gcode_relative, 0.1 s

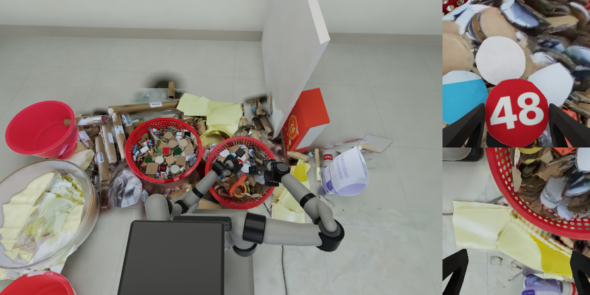R 295 -304 408, 1 0 -100, 100 1 1, 89. L 445 -167 255, 47 -46 -75, -70 -72 0, 53. Camera -131 -49 1504, 48 -1 -88, 0 -100 2

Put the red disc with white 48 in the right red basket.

T2 G91 G1 X0.5 Y-3.2 Z-1.5 A0.1 B-0.3 C-0.3 S41.0
